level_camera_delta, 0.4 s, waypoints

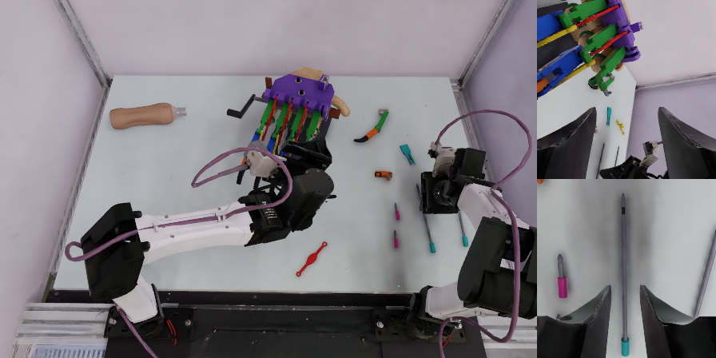R 399 918 456, -1 87 49, 100 0 1, 28. L 78 695 479, 3 17 99, 43 -89 14, 62. Camera 958, -1 86 51, 100 1 0

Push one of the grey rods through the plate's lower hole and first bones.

R499519508500501499501 L500500500500500500501
